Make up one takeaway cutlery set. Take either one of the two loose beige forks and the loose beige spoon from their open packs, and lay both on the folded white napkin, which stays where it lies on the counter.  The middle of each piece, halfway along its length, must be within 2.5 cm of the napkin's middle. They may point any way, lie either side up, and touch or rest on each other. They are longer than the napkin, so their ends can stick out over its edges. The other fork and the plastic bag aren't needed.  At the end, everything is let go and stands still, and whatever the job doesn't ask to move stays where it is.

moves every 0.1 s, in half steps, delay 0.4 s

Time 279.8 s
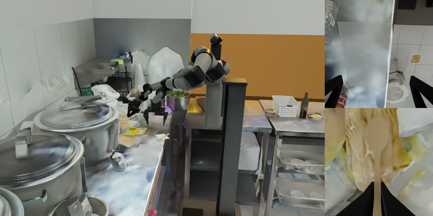C520 R436701761446584489463489592008e540623762 L491667643499600499599501488089e538580582

R508452503
R508440503
R507444505
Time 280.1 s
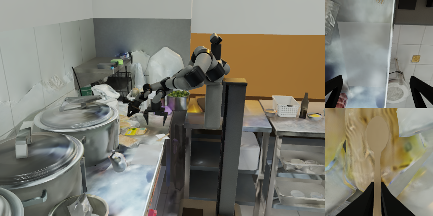C520 R436701761447584489464489592008e540622762 L491667643499600499599501488089e538580582

R507456505
R508480503
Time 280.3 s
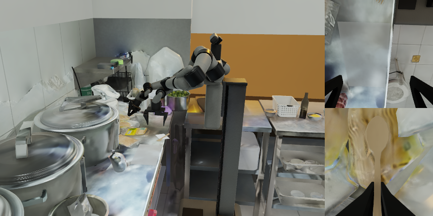C520 R437698761447584489464490593008e541621764 L491667643499600499599501488089e538580582

R504496501
hold
